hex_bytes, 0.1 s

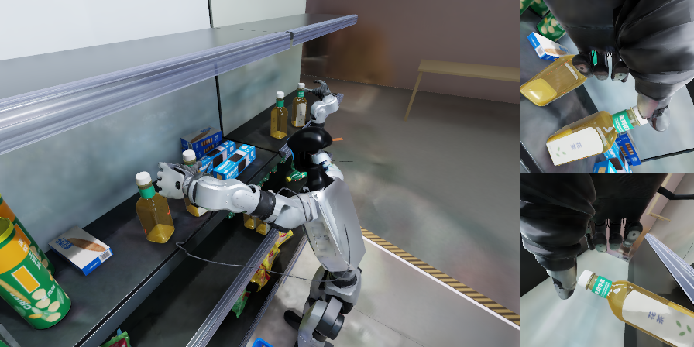R 217 344 1135, -80 5 59, -57 20 -79, 65, tips -13 -53 142, -12 -146 139, 8 -81 91, 20 -85 88, 33 -89 77. L -184 343 512, 18 45 88, -98 5 18, 65, tips -45 74 111, -37 164 107, -15 99 72, 1 101 74, 16 98 65. Camera 953, 0 57 82, 100 0 0

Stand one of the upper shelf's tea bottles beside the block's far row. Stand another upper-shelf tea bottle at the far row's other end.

81A7F98408178078070008008008008008008008008008008008008008008008007F281885883F84A824000800800800800800800800800800800800800800800800
